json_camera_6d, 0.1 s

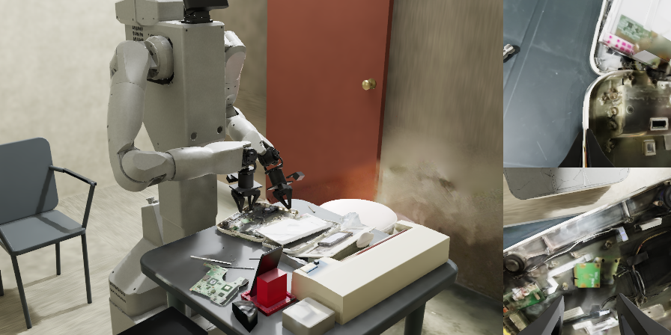R -23 148 2025, -2 93 38, 84 -19 50, 43. L 141 148 2110, 36 91 -19, -54 3 -84, 3. Camera 894, 0 -94 -34
{"right": {"position": [-0.023, 0.148, 2.025], "rotation": [-0.537, -0.326, 0.778, 0.843, -0.188, 0.504], "gripper": 0.043}, "left": {"position": [0.141, 0.148, 2.110], "rotation": [0.764, -0.407, -0.500, -0.535, 0.032, -0.844], "gripper": 0.003}}

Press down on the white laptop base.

{"right": {"position": [-0.021, 0.147, 2.026], "rotation": [-0.534, -0.333, 0.777, 0.846, -0.196, 0.496], "gripper": 0.043}, "left": {"position": [0.139, 0.149, 2.110], "rotation": [0.765, -0.402, -0.503, -0.539, 0.028, -0.842], "gripper": 0.000}}
